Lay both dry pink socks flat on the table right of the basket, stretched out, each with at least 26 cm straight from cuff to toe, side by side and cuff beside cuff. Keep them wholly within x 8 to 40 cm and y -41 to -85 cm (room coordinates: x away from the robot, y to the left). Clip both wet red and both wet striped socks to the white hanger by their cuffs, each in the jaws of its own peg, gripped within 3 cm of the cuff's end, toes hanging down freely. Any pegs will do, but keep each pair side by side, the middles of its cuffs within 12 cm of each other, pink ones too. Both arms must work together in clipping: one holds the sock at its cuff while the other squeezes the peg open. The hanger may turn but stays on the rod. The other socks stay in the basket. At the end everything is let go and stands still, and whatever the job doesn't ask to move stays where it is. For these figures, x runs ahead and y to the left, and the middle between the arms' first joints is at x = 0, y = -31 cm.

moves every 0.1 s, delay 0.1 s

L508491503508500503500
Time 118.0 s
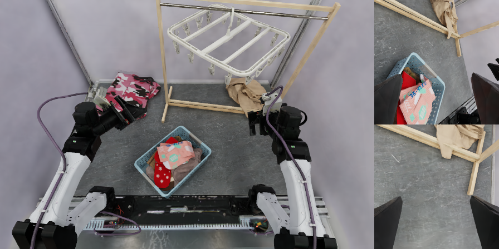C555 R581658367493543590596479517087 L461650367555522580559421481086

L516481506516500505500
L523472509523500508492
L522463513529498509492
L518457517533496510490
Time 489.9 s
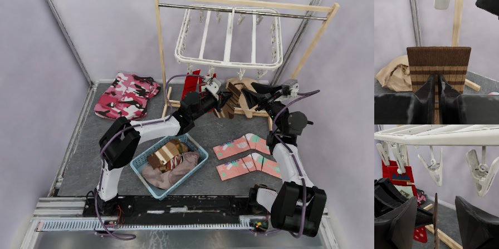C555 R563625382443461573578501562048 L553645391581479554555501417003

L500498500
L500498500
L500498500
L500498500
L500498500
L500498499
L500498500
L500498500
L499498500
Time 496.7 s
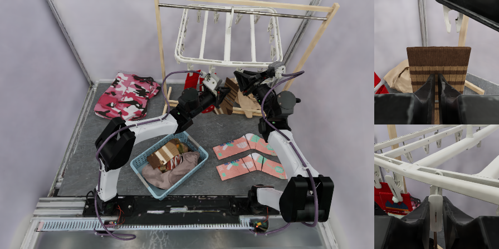C555 R552617393447462576582501558014 L550640393579478558559500419003

R502497501501497500490 L506503504500501500500
R503499500 L505501504
R503498499 L503494502
R504497498 L501486501
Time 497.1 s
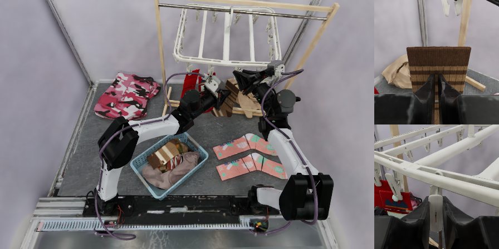C555 R552617393445463575580501560014 L551645394579481558559500419003

R504496498 L500483500502500497500
R503496498 L500483500502500497500
R503497498 L500484500502500497500
R502498499 L499486500
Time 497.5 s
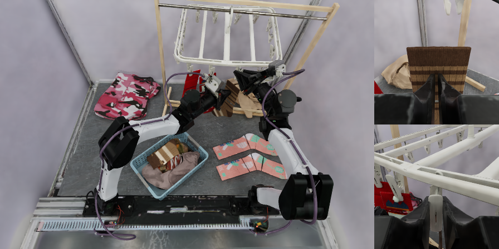C555 R552616393444462574580501560014 L552643394579479557559500419003

L499491500
L499495500
L499497500
L499497500
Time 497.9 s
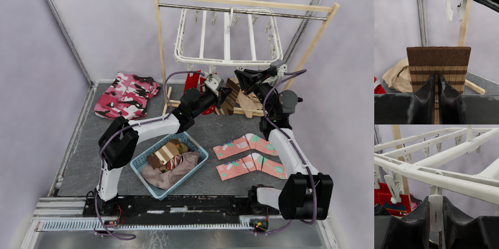C555 R553616392444461573579500561014 L552642394579478557559501419003

R500502501 L499497500
R500502501 L499497500
R500502501 L499497500
R500502501 L499497499
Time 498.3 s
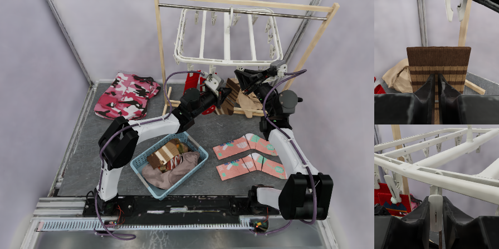C555 R553616392444461573579500561014 L552642394579478557559501419003

R500502501 L499497499
R500502501 L499498500
R500502501 L499498500
R500502501 L499498500
R500502501 L499498499
R500502501 L499498500
R501502501 L499498500
R501502501 L499498500
R501502501 L499498500
L499498500
R500502500500495500490 L503498489
R500502499500491501490 L507498479
R499501497501486501490 L498495467499500501500
R497498493502483502490 L488494459
